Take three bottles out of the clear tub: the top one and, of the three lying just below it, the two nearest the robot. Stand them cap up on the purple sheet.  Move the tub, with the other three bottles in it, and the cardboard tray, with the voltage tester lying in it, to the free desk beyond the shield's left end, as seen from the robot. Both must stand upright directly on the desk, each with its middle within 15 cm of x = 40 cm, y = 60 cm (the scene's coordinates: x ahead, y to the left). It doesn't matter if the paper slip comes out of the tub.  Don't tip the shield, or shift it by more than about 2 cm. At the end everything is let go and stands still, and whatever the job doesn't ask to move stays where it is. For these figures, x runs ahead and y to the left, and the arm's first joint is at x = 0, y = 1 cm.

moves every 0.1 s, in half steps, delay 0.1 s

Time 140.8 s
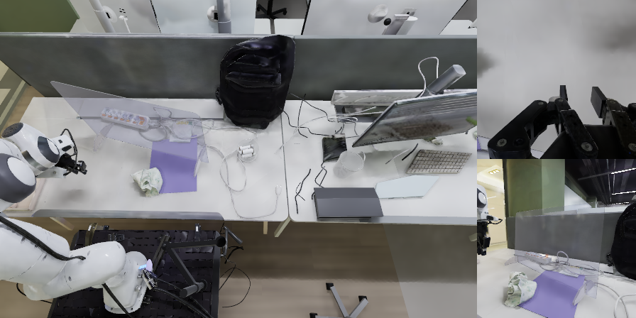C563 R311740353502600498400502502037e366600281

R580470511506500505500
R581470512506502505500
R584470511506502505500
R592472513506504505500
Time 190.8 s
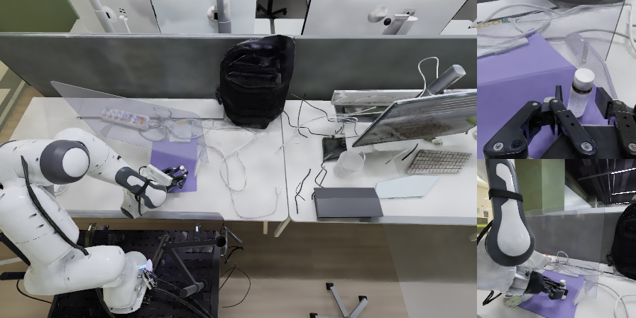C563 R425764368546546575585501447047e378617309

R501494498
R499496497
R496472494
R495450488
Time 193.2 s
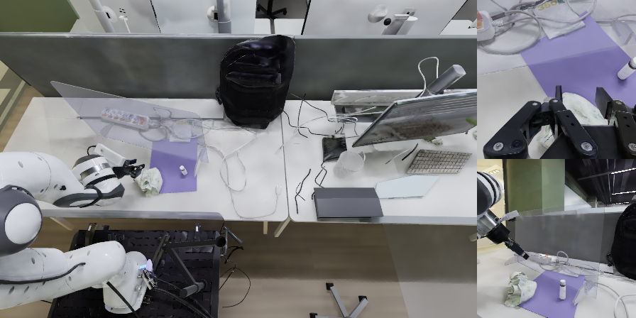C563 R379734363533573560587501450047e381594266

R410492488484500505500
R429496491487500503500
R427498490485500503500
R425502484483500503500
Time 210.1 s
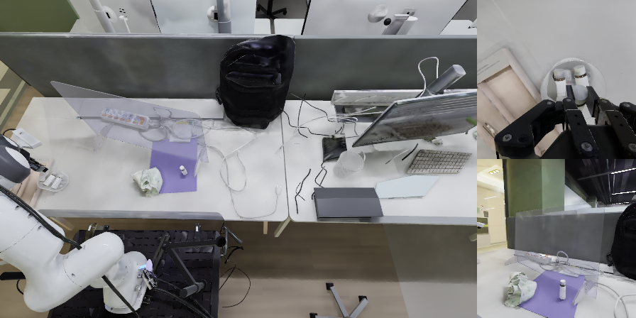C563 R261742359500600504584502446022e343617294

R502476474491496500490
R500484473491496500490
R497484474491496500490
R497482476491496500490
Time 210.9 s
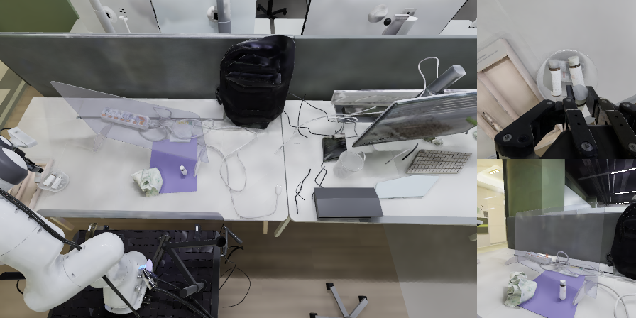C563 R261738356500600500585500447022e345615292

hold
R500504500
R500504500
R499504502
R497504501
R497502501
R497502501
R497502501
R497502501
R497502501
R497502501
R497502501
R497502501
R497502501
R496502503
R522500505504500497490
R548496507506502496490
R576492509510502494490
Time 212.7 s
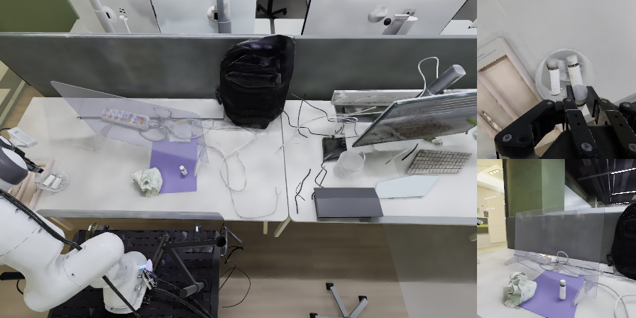C563 R262738355500600499585499447022e346614292

R601484513515502492490
R613476515518500491490
R590474508517500493490
R589474505517500493490
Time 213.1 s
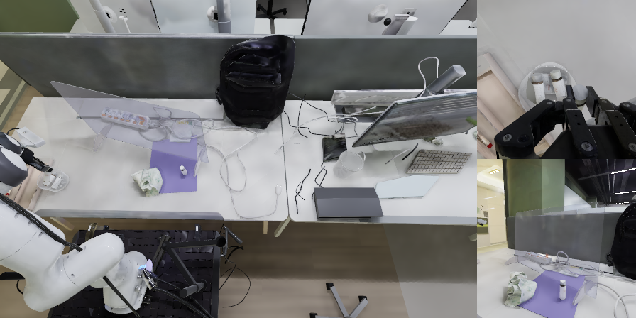C563 R273738357504600502584498446022e349611290

R592474504517502493490
R603476505519502494490
R585478505516504495490
R589476505516504495490
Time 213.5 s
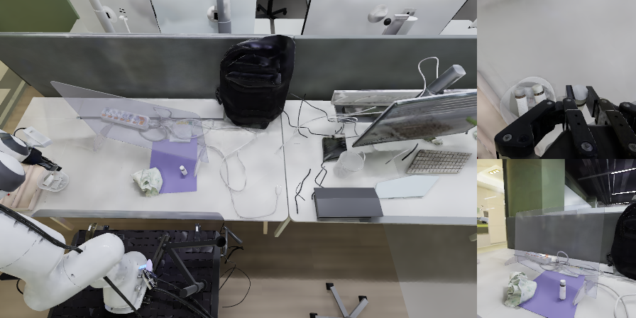C563 R285736358508599508585498447022e353606286

R594474505519504494490
R602474507519504494490
R583476504516502495490
R586476503516502495490
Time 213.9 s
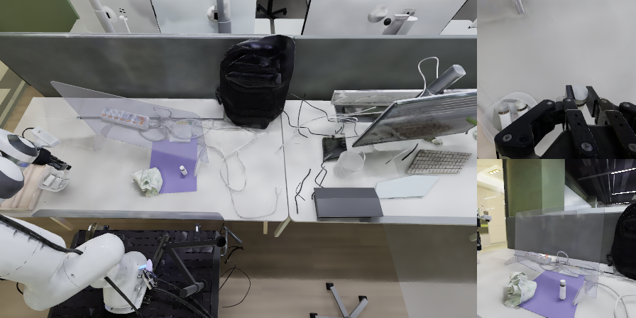C563 R297735359511599513584497446022e358603282

R590474503518502496490
R600474506519504494490
R581476503517504497490
R582476501517504497490
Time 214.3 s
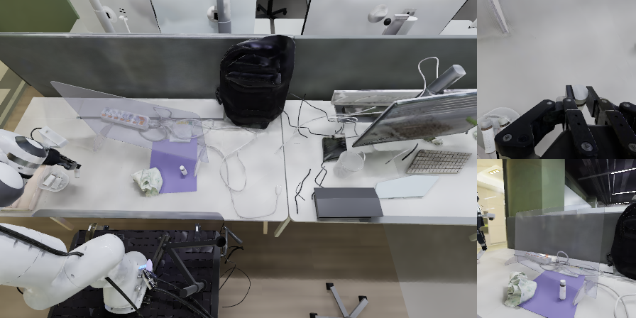C563 R309734360515597518584497446022e362600278

R587476501517502497490
R597476504518502496490
R578476501515502497490
R580476502515504497490
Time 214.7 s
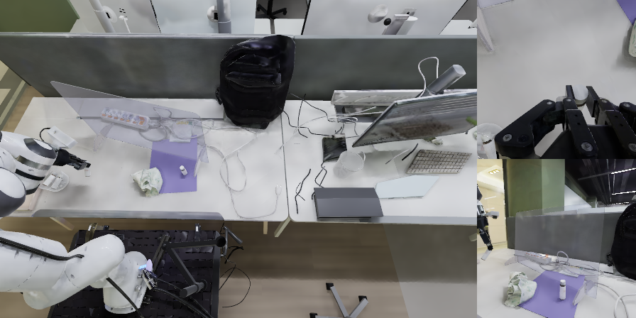C563 R321732361519595523583497445022e367597274

R581476503517504497490
R593478507518504496490
R576480505517504497490
R579480504517504497490
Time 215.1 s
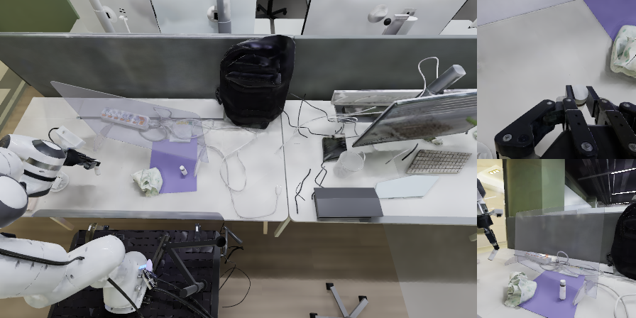C563 R333731362523593528582496444022e371596270

R580482505517504497490
R590482508518506496490
R572484505515504497490
R573486506515506497490
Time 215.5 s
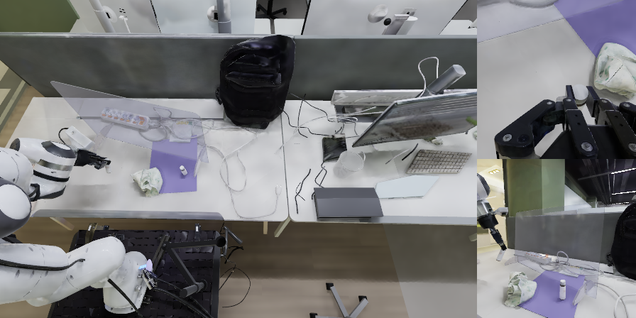C563 R346730364528590533581496442021e374595268

R574486509518506496490
R586488512519508494490
R568490508517506497490
R571492511517506497490
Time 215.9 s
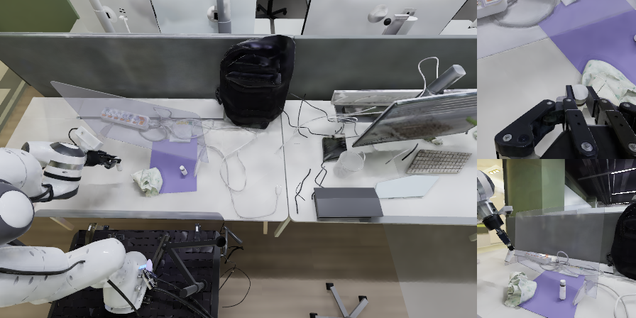C563 R358730366533587537579496439022e376594267

R574492513518508496490
R584494516519510494490
R565494513515508497490
R569498515516508495490
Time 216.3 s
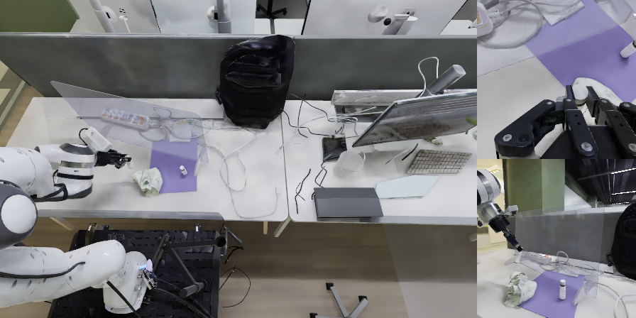C563 R369729368539582541576496436022e378594267

R571502518517510493490
R585506523518512491490
R570508517513510491490
R572510521514512489490
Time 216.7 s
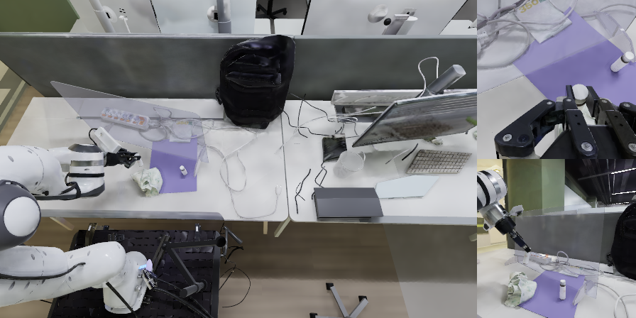C563 R380730370544578545573498432022e379594268

R576508527517512488490
R587510535520514488490
R570508531516512490490
R568522530515510492490
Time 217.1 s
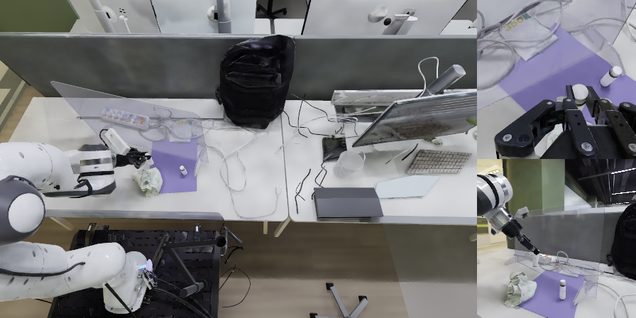C563 R391731372551572547569498428022e379595272

R566536529516510490490
R569546528516510490490
R559566521511508492490
R543582517509504496490
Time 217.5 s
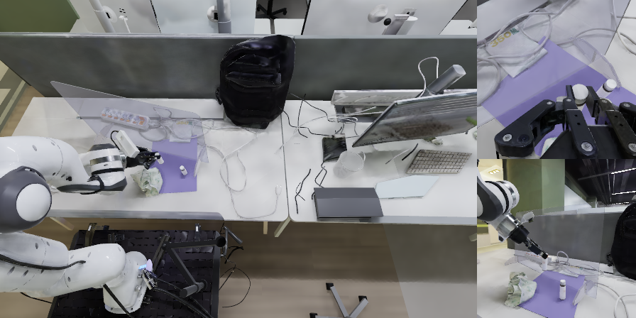C563 R401736374557567548565499424022e379598279

R529582513505502498490
R520578513
R513568514
R511554514
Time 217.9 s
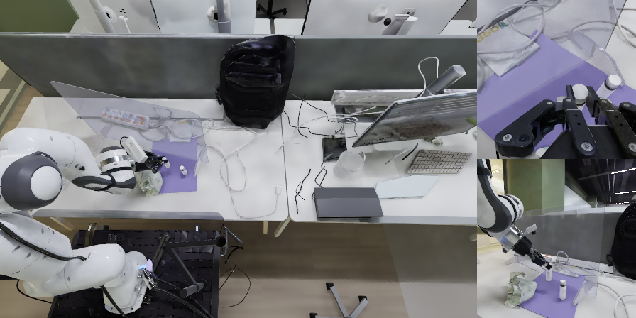C563 R405747374559566548564498423022e377603290

R509542513
R504532513
R503520513506500501490
R501516512506498501490e506512519
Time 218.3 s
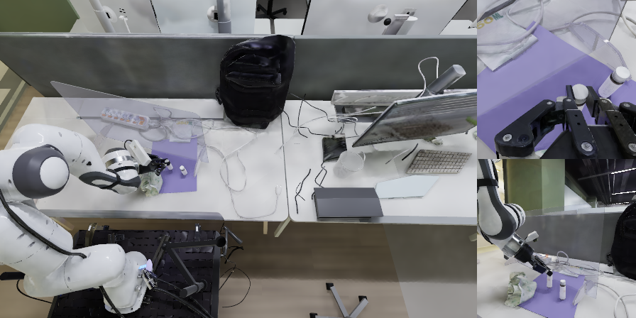C563 R406754374559566547564498423022e376606296

R501516512506498501490e506512519
R500516509
R502516510
R500518509
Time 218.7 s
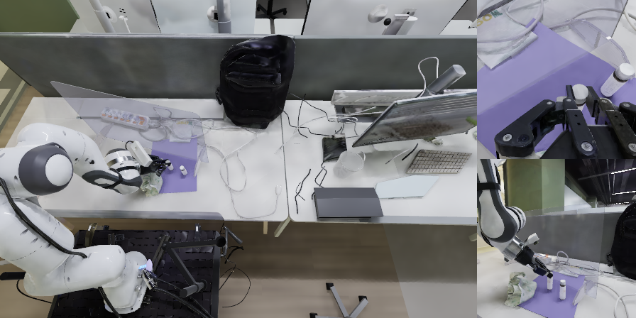C563 R407756375559565548564499423021e376608298

R499518511
R499514511
R500508509
R498508508
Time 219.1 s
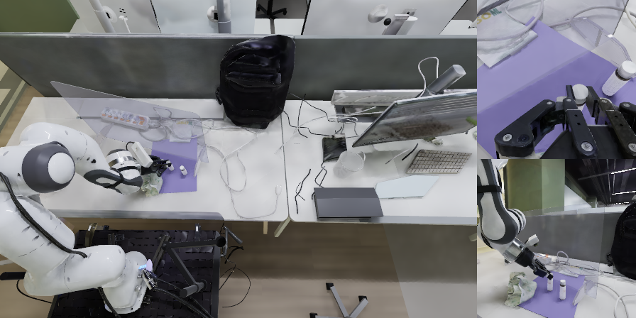C563 R407758375559565548564499423021e376609300

R498508508
R498508508
R498508508
R499508506
R498508504
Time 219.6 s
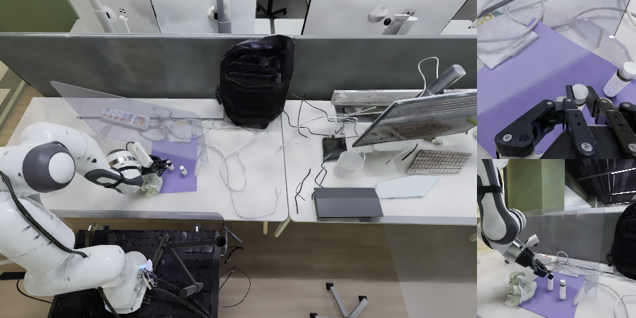C563 R407758375559564549564500423021e376609300

R498508504
R497508501
R497508501
R499504502
R499500502
R499500502500500500525
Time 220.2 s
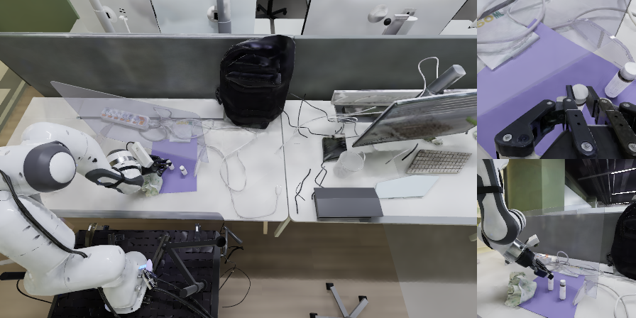C563 R407758376559564549564501423021e376609300

R500500500500500500525
R500500500500500500525
R500498500500500500516
R500496500500500500506
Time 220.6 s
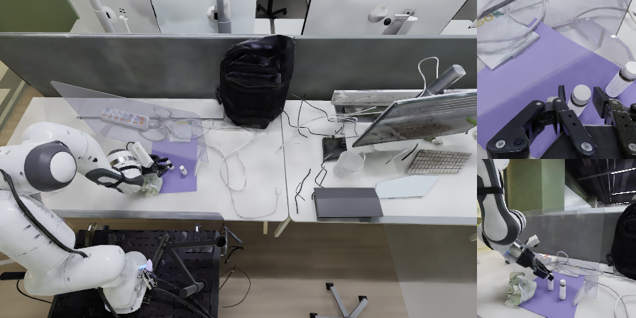C563 R407759376559564549564500423044e376610301

R500494500
R501494498
R501494498
R501494498
R499494497
R499494497
R499494497
R497470496
R496444495
R463422484493500505500
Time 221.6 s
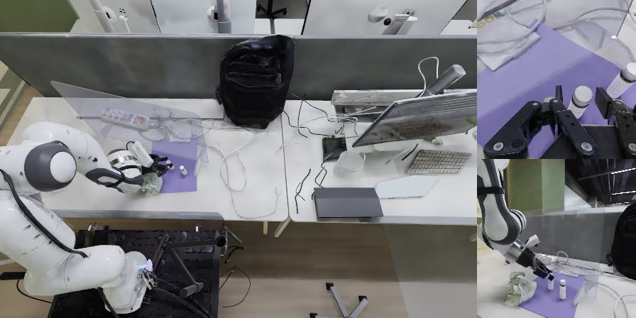C563 R407757377558564550564501423047e376609299

R432408470487500512500
R407418462483498516500
R398430457482496518500
R397446455483496516500
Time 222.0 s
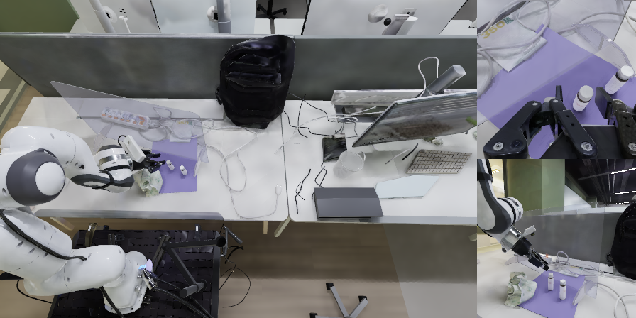C563 R399747376556568547563501422047e377603290

R425466462486496513500
R424472464486496513500
R422474465484496514500
R411472464483498516500
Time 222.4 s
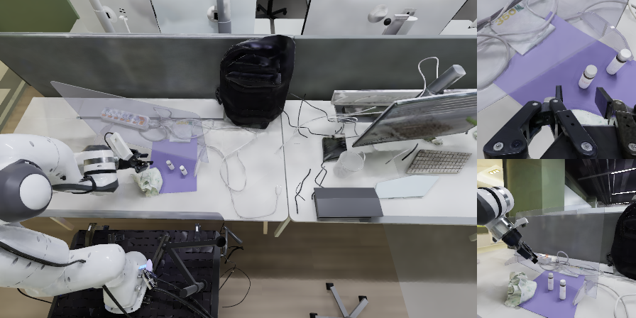C563 R387740371551574543563501422047e377598280

R427474472486496513500
R422476472486494513500
R419478470484494514500
R406478468481494515500
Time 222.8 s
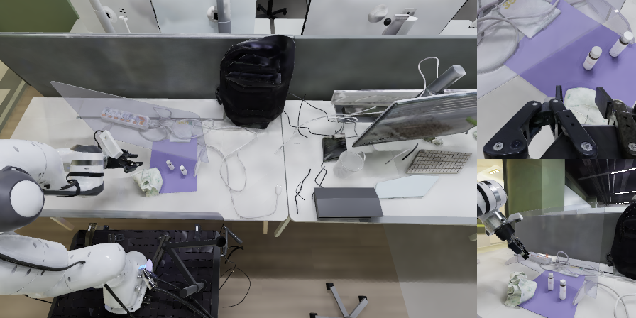C563 R376737368547580538563501422047e376596275

R422482476485494512500
R420484477485492512500
R418486476483492512500
R407486475480492512500
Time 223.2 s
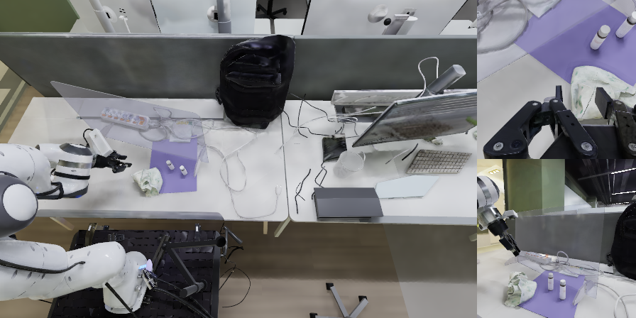C563 R365734365541585533564499423047e375595271

R423488483484492510500
R421490487483490507500
R419492488481490506500
R406494486478488507500
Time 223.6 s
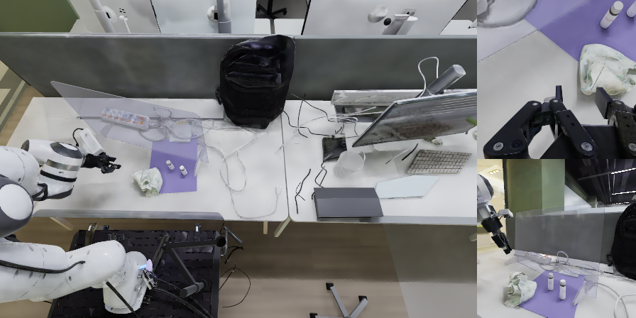C563 R353733362534590528567498426047e374595269

R422496490481490506500
R419504492479490505500
R414512492476488503500
R403516493473486504500
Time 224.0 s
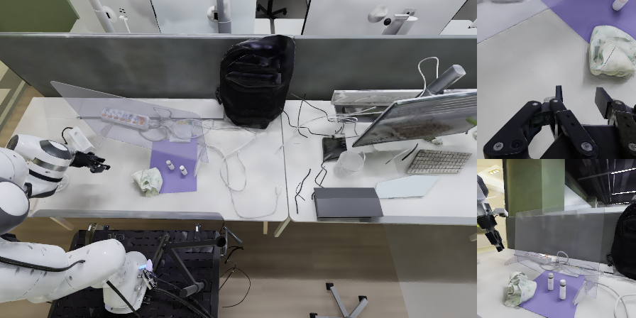C563 R342731360529593523570496429047e372595269

R417518496478488504500
R414520497476488503500
R410524497475486505500
R399526496470484505500
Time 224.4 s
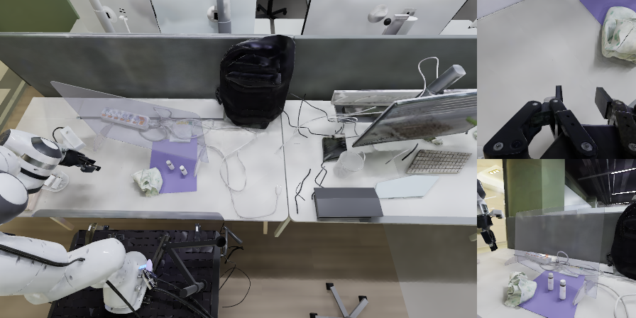C563 R330732358525595516574492434047e369597273

R416522498476486503500
R411524498475486505495
R407526498475486505495
R397526495472484506500
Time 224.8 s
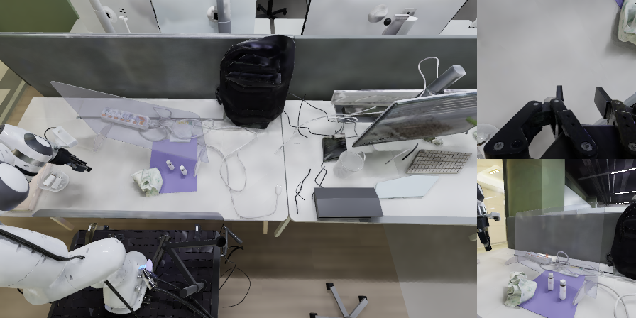C563 R319734357522597509579488439044e365599278

R414524497475486505500
R410526497475486505500
R406526495472486506500
R395528494470484507500
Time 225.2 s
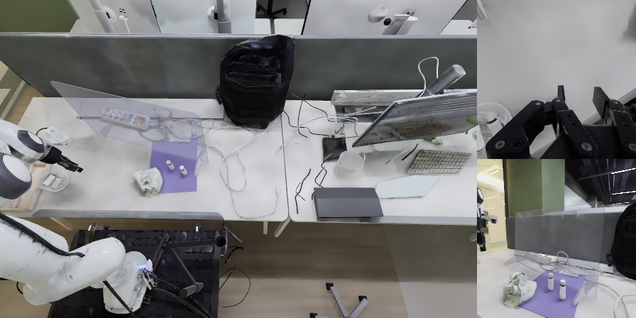C563 R307736356519598501583485446042e361603284

R411524495475486505500
R408528496475486505500
R404528494472484506500
R392528492470484507500
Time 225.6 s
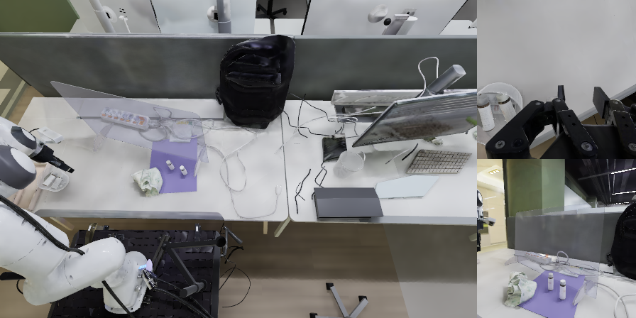C563 R296738356516598493586482452042e357607290

R411526495474486507500
R406530495474486507494
R404532494471486508494
R393534490470484507495
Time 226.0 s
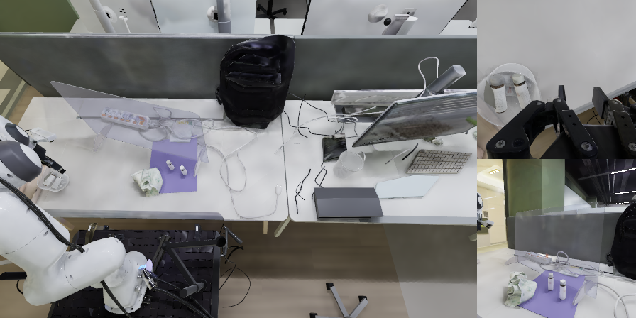C563 R284739355514598484589480460038e352614297

R411530493476486508500
R418540494479488505500
R427544494482490504500
R431546494482492504500
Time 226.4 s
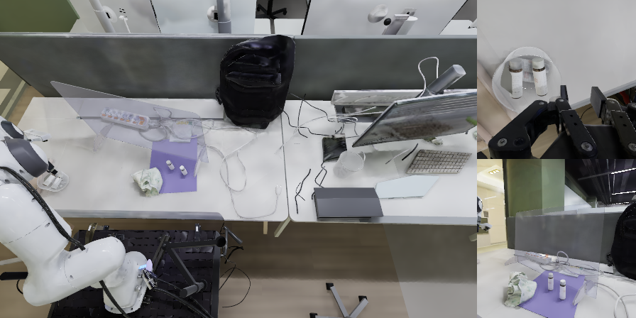C563 R274742354513596477592480466035e348621303

R436544494485492503500
R447538493485494503500
R458536494487494503495
R464532495490496502495
